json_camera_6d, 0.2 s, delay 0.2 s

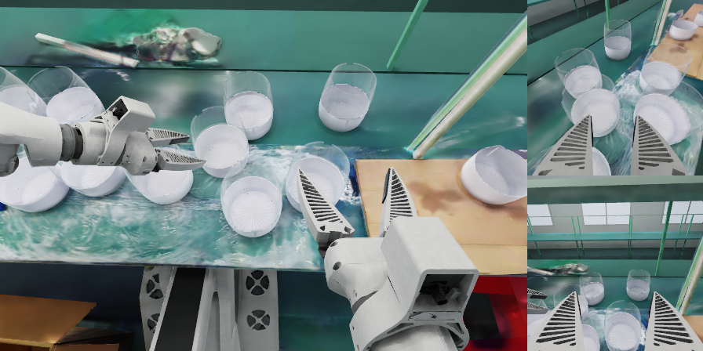R 116 1 375, -1 -67 75, 100 0 1, 119. L -171 -58 619, 54 -3 84, 57 75 -35, 71. Base. Camera 747, -1 -46 -89
{"right": {"position": [0.116, 0.001, 0.375], "rotation": [0.008, -0.746, -0.666, 1.000, -0.002, 0.014], "gripper": 0.119}, "left": {"position": [-0.171, -0.058, 0.619], "rotation": [0.617, -0.665, -0.421, 0.569, 0.746, -0.346], "gripper": 0.071}, "base": [0.000, 0.000, 0.000]}

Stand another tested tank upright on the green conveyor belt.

{"right": {"position": [0.116, 0.001, 0.375], "rotation": [0.008, -0.745, -0.667, 1.000, -0.002, 0.014], "gripper": 0.119}, "left": {"position": [-0.123, -0.036, 0.615], "rotation": [0.619, -0.666, -0.416, 0.545, 0.746, -0.383], "gripper": 0.072}, "base": [0.000, 0.000, 0.000]}
